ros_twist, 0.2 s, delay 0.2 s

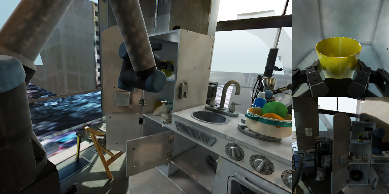R 671 -57 203, 94 -21 -26, -21 -98 1, 66. Camera -66 -362 235, 84 49 -24, 51 -86 4

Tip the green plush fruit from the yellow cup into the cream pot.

twist: {linear: {x: 0.000, y: 0.000, z: 0.004}, angular: {x: 0.00, y: 0.00, z: 0.00}}
gripper: {position: 0.085}
